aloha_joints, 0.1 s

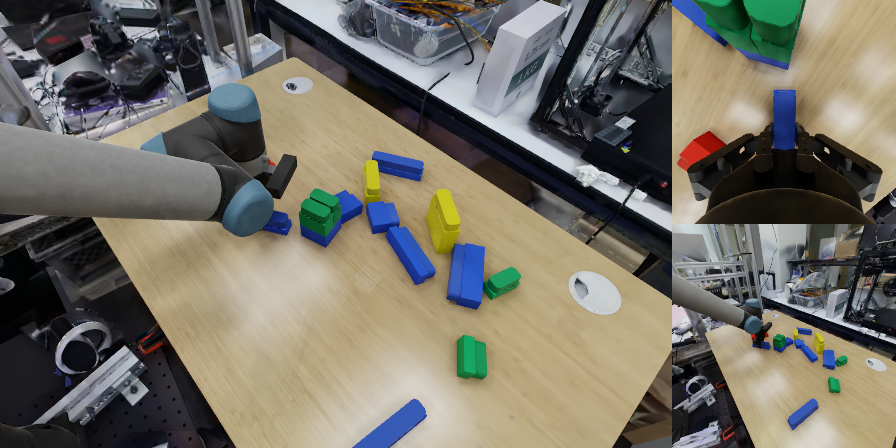R joints -170 -68 112 -133 -90 60, 511 222 24, -1 0 -100, -77 -63 1, 29. Camera 349 -300 671, 35 51 -79, 82 -57 0
[-2.975, -1.190, 1.950, -2.322, -1.571, 1.052, 0.34]

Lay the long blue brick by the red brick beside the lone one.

[-2.975, -1.199, 1.948, -2.314, -1.571, 1.052, 0.01]
